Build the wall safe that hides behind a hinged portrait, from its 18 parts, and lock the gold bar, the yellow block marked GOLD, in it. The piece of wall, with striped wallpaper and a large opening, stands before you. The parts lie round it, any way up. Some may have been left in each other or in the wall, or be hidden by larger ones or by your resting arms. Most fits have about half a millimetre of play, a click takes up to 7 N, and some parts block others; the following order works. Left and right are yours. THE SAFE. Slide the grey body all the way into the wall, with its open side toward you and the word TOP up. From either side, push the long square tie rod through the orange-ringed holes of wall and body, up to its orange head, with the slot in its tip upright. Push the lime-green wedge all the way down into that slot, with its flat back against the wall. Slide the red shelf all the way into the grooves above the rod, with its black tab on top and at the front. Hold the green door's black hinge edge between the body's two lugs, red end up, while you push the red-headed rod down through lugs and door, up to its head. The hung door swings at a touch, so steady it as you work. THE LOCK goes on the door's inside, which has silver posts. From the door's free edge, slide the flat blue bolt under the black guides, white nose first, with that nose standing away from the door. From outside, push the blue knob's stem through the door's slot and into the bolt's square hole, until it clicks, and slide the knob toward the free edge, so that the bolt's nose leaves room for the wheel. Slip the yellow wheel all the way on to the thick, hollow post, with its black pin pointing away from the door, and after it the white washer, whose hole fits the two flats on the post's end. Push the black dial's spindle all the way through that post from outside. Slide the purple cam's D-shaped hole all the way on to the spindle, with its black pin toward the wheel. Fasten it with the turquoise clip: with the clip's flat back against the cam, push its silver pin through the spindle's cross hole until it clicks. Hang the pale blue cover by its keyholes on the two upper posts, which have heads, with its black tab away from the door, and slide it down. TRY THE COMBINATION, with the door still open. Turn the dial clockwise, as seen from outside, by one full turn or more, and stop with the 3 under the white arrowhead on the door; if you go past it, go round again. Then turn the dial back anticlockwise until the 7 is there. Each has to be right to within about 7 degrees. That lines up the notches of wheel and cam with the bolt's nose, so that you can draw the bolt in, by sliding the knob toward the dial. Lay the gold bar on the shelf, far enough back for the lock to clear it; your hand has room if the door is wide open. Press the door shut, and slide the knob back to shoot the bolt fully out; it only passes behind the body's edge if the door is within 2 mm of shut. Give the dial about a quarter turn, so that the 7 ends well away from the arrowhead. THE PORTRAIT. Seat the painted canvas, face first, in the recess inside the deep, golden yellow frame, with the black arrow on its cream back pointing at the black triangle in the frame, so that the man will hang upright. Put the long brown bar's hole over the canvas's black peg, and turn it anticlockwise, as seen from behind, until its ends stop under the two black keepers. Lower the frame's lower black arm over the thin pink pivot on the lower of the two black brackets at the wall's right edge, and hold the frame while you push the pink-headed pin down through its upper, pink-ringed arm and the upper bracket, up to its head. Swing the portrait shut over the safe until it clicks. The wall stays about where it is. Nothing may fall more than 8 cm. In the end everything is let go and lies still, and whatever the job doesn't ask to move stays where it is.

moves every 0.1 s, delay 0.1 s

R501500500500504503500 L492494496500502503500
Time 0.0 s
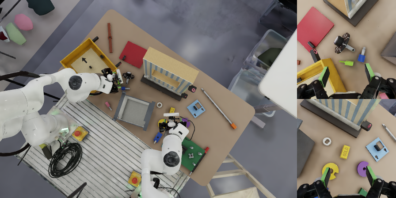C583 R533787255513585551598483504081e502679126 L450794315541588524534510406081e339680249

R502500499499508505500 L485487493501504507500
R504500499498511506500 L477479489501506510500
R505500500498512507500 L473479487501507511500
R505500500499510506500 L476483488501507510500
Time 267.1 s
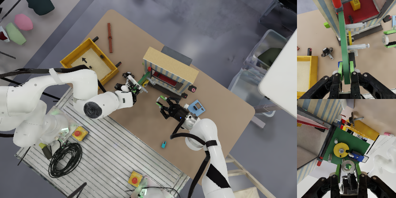C583 R510769284421508560450549428033e561703143 L476756292535586537573500431013e336681261

R482500524505507505490
R486499519504505504490
R489499515503502502490
R491501511
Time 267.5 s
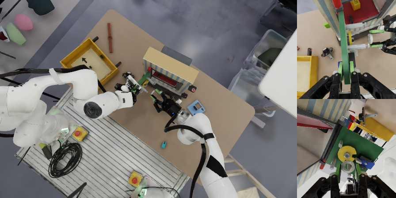C583 R503769292426498567442551436033e566710149 L476756292535586537573500431013e336681261

R491501510
R494500507
R496501506
R497501506
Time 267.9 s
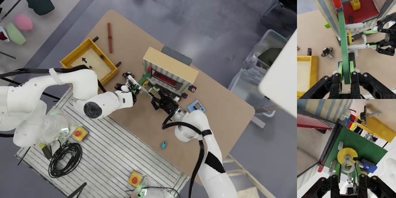C583 R500768295426498567442551437033e566711153 L476756292535586537573500431013e336681261

R494501507
R494501507
R495501506
R496501506
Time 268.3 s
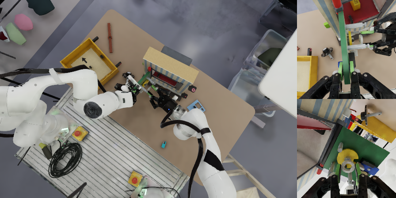C583 R498769297426498567442551437033e566712154 L476756292535586537573500431013e336681261

R498501504
R499501502
hold
hold
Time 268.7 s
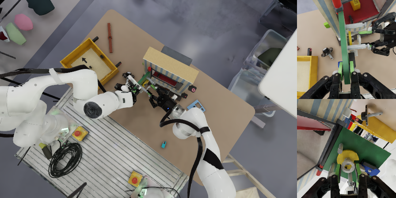C583 R497769298426498567442551437033e566713156 L476756292535586537573500431013e336681261

R497501504
R494501507499500500490
R493501508
R495500506
R497501504
R497501504
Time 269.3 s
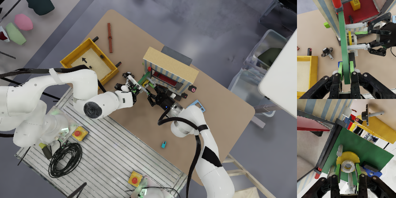C583 R495769300426499567442551436033e565713158 L476756292535586537573500431013e336681261

R496501505
R497501504
R497501503
R498500503
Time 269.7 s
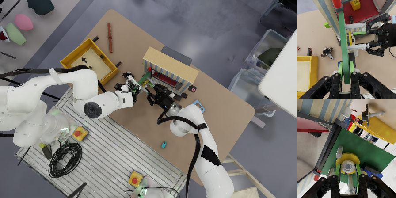C583 R494769301425499567442550436033e565713159 L476756292535586537573500431013e336681261

R498500504
R498501503
R499501502
hold
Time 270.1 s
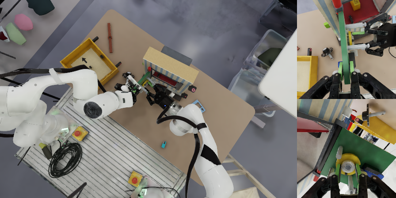C583 R493769302426499567442550436033e565714160 L476756292535586537573500431013e336681261

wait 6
L500500501500499500514
R500500501 L500500501500499500514
L498495499500500500514
L497489494500501499507
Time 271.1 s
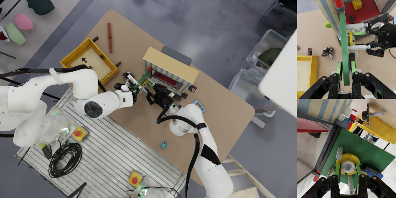C583 R493769302425499567442550436033e565714160 L476757293535586537573500432024e336681261

L492479490
L488476488
L490475495497499501500
L494478504495498502500
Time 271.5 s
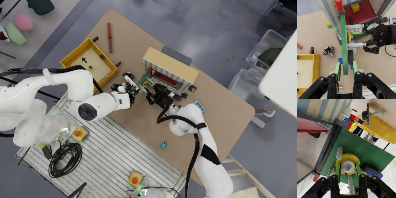C583 R493769302425499567442550436033e565714160 L474749290536586537573499432027e332682261

L494485519490496504500
L491490526487495506500
L493494521490497505500
L494498520492497503519
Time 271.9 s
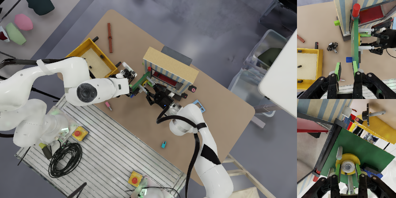C583 R493769302425499567442550436033e565714160 L470744299529592527577494437027e332682262

L492504521491497503519
L490505531490497504517
L491505530491497504508
L493507526492497504500
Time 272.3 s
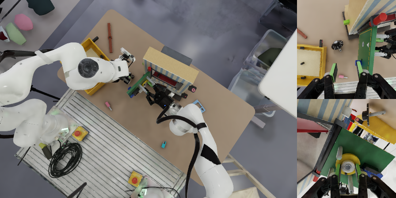C583 R493769302425498567442550436033e565714160 L466745311523596517581491442046e336682264

L493508527493497504500
L492509527492497504500
L493510526492497504500
L494512526492497504500
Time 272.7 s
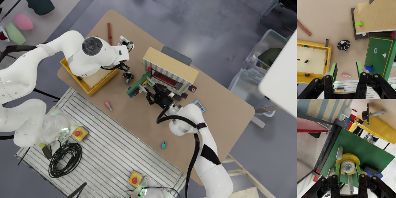C583 R493769302425499567442550436033e565714160 L462750323516598508585490448046e344682264

L495513525492496504500
L496515525491496505500
L496516525491497505500
L499519522490496506500
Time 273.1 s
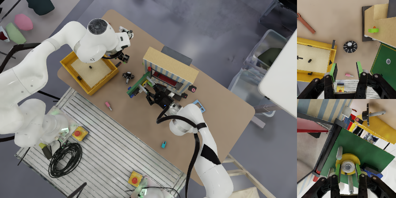C583 R493769302425499567442550436033e565714160 L459757336509600497589491455046e359684264

L500520519489495506500
L502518515491496506500
L505521509490496507500
L507525503487494509500
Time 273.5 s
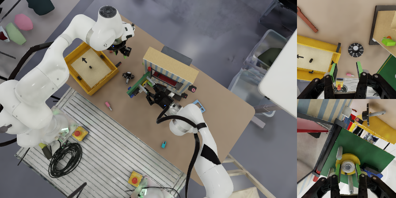C583 R493769302425498567442550436033e565714160 L458767344500599484593494463046e378692266

L507518502491496506500
L511516495492497506500
L511514484490495508500
L508517492492496507500
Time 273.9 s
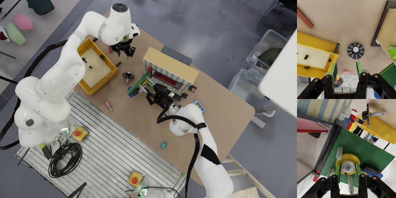C583 R493769302425499567442550436033e565714160 L461776343491595470596500470046e390702272

L511521492495497504500
L511512481495497503500
L511516479495498504500
L509520486497499502500
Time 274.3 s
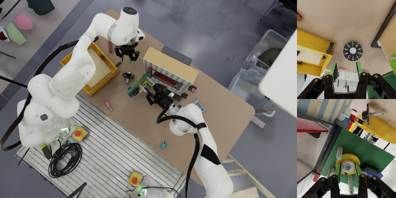C583 R493769302425499567442550436033e565714160 L464785339485591462597506475046e396709276

L505512489
L503506490
L503507489
L503507491
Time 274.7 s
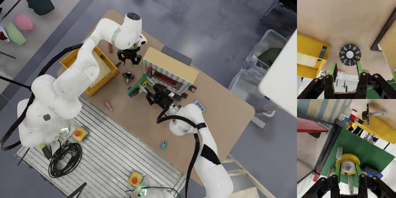C583 R493769302425498567442550436033e565714160 L466792335484590460597506476046e398711276

L502505493
L502503493
L503503492
L503503492
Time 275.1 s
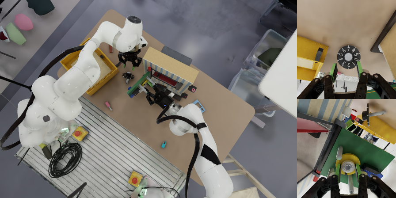C583 R493769302425499567442550436033e565714160 L467795334484590460597506476046e398711274

L502502494
L502500495
L502498496
L502497496
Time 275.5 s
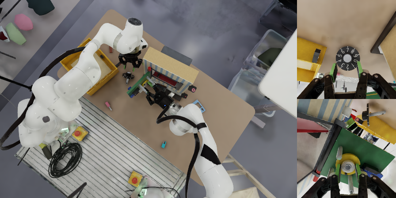C583 R493769302425499567442550436033e565714160 L467796333484590461597507476046e399710274

L501497496
L501498496
L501499497
hold
hold
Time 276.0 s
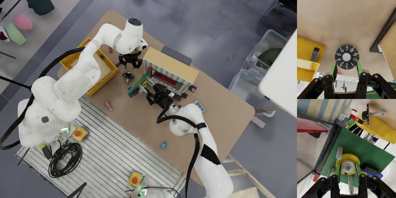C583 R493769302425499567442550436033e565714160 L467796332484590460597506476046e398710273

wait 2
L498510495
L496520491
L495525489
L496520491
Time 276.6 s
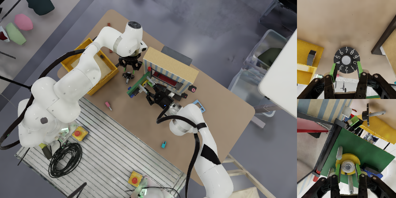C583 R493769302425499567442550436033e565714160 L466801329484590460597506476046e398709272

L497513494
L497511495
L499506497500500500460
L500501499500500500460
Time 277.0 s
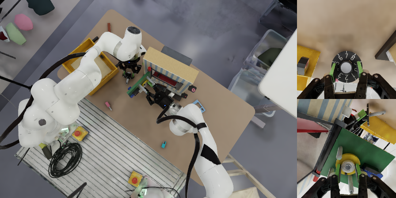C583 R493769302425499567442550436033e565714160 L465807327484590460597506476045e398709270

L500498501500500500460
L499499501500500500466
L499500500500500500467
L499500500500500500467
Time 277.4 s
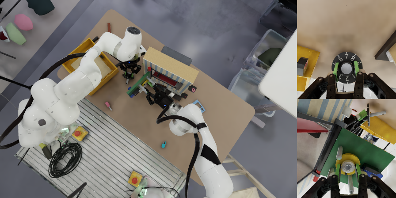C583 R493769302425499567442550436033e565714160 L465807327484590460597506476033e398708270

L499500500500500500467
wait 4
L500495500
L500490500
L500476500
L499467500
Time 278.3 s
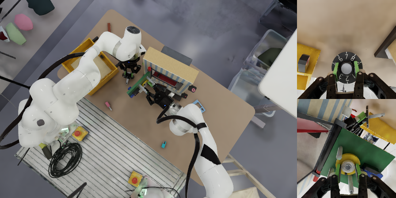C583 R493769302425499567442550436033e565714160 L465804327485591460597506476033e397707270

L499477500
L499494500
L500506500
L502503500
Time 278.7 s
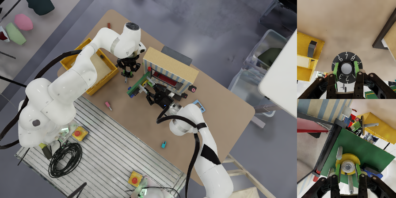C583 R493769302425499567442550436033e565714160 L465797326484590460597506476033e395705270

hold
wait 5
L497497496497496502490
L494494492495493504490
L493490491493489506490
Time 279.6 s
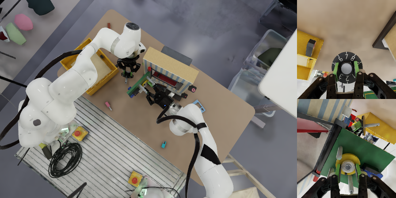C583 R493769302425499567442550436033e565714160 L464796325484589457598507480033e395706271

L494489490492486507490
L493487490490486507490
L493487491490486507490
L494485491491486508490
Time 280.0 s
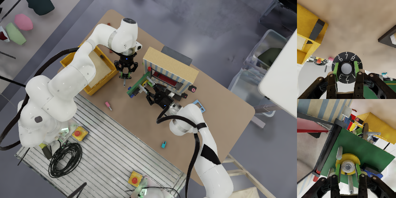C583 R493769302425499567442550436033e565714160 L461791321486581443599516498033e395706274

L495485490491486508490
L497484491490486508490
L497484494490485507490
L500485497491486507490
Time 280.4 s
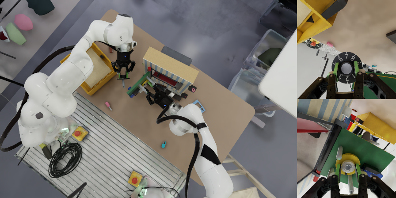C583 R493769302425499567442550436033e565714160 L459785317490570429594529516033e393707278

L502485496491486507490
L505485497491486508490
L506486500490485508490
L508488503490485507490
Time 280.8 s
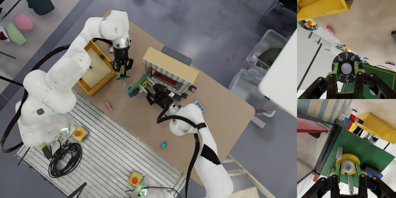C583 R493769302425499567442550436033e565714160 L459778316500559419585543531033e392708282

L510489504491486507490
L512490504491486508490
L514489504491486508490
L514492505490485507490
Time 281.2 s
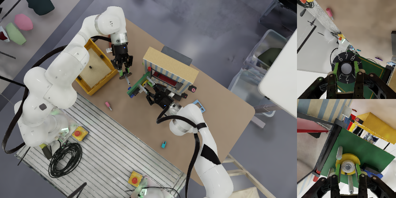C583 R493769302425499567442550436033e565714160 L464773318512548413571557541033e391710286

L512493505491486507490
L508496502494492504490
L508497501496493504490
L509497501495491505490
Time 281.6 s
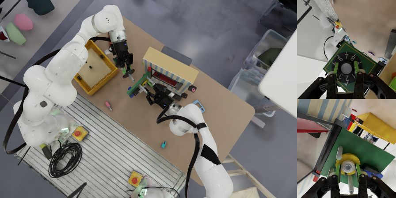C583 R493769302425499567442550436033e565714160 L467771319522540411560567545033e391711288

L509498502494490504490
L504499500496494502490
L505499499497494503490
L507498498496492504490
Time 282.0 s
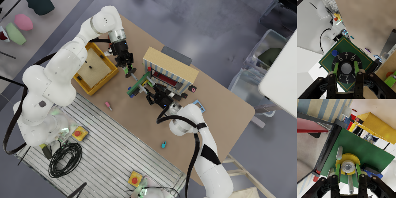C583 R493769302425499567442550436033e565714160 L470770320530535411549574546033e390710288

L508498497494491504490
L506499497496493503490
L504500499499497501490
hold
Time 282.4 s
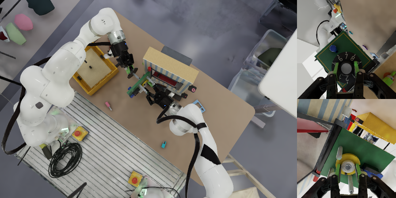C583 R493769302425499567442550436033e565714160 L473769319537531413541579546033e389708287

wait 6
L502501499500501500490
L505501497500502500490
L506500497
L503499499
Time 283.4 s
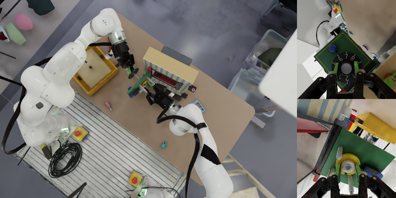C583 R493769302425499567442550436033e565714160 L474770318536532412542579545033e389708287

hold
hold
hold
hold
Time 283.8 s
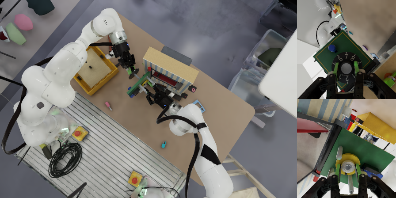C583 R493769302425499567442550436033e565714160 L475769318536532412542579545033e390709287

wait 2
L501499499
L502500498
L503500497
L503501497
L503500497
L503500497
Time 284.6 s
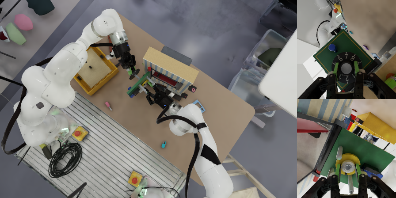C583 R493769302425499567442550436033e565714160 L475769317536531412542579545033e390709287

L502500498
L502500499
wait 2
L502500498
L504500497
L507500493
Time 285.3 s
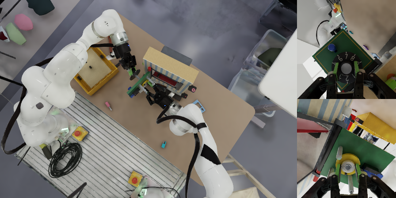C583 R493769302425499567442550436033e565714160 L476769317536531412542579545033e390708286

L509500491
L510500491
L510499491
L510499490
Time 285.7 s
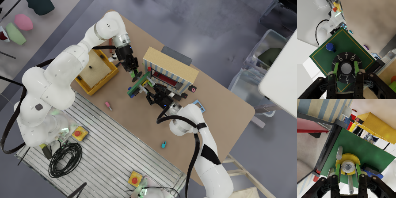C583 R493769302425498567442550436033e565714160 L480769314536531412542579545033e390708285

L510499490
L506499494
L504499496
L505499496
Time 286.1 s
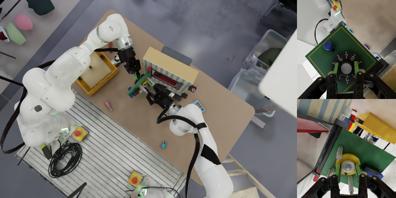C583 R493769302425498567442550436033e565714160 L483769311536532412542579545033e391708283

L507499494
L506499494
L503499496
L502499498
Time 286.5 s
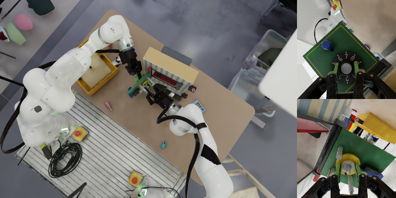C583 R493769302425498567442550436033e565714160 L485769309536531412542579545033e391708283

L503499497
L504499496
L503499497
L501499498
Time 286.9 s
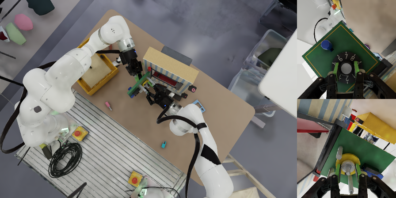C583 R493769302425498567442550436033e565714160 L485769308536531412542579545033e391707282

L501499498
L501499498
L501499499
L501499499
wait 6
L500499500
hold
hold
hold
hold
R500500500500500500514
R500500500500500500514
R499500500500500500514
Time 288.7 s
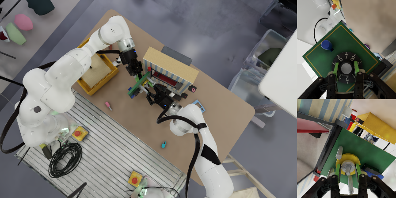C583 R494769302426499567442550436036e565714160 L485769308536531412542579545033e391707282

R498500499500500500508
R498500498
hold
hold
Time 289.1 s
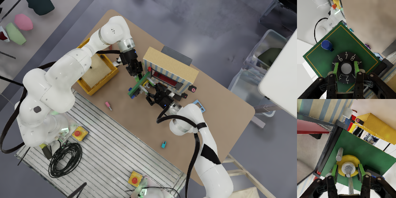C583 R494769302426499567441550436047e565714160 L485769308536531412542579545033e391707282

hold
hold
hold
hold
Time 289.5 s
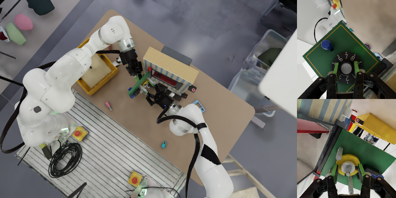C583 R494769302426499567442550436047e565714159 L485769308536531412542579545033e391707282

R503500497
R507500493
R515500486
R520500480
R514501485495500500500
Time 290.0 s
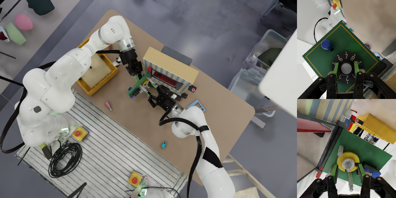C583 R498769298426498567441550437047e565712156 L485769308536531412542579545033e391707282

R505501493490500500500
R500502498485501499500
R504503496482502500500
R509505491481502501534
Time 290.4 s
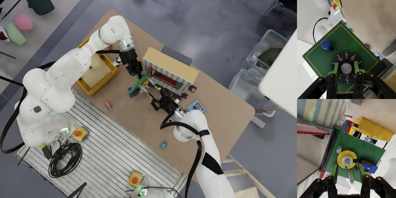C583 R501770295427509568440539430047e561705152 L485769308536531412542579545033e391707282

R511506488481502501534
R513506487482503500531
R513506486482503500522
R514508485482504500514
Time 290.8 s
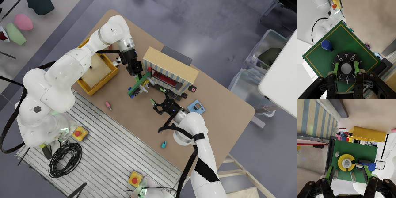C583 R506772290430526566436518425071e551695148 L485769308536531412542579545033e391707282

R516508484482504500505
R517509482482505500500
R518509482482505500500
R520510481482506499500
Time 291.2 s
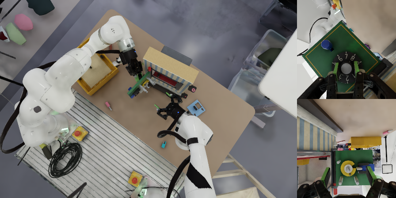C583 R513776283435543562430498428081e538687145 L485769308536531412542579545033e391707282

R520511481482506499500
R521512480483507499500
R522512481483507499500
R524513480483508498500
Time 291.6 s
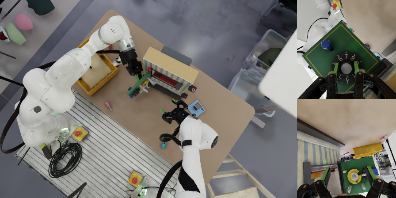C583 R522782275441559555423481439081e524683145 L485769308536531412542579545033e391707282

R523512481483508498500
R523513481484508498500
R524514481485508498500
R524515482485509497500
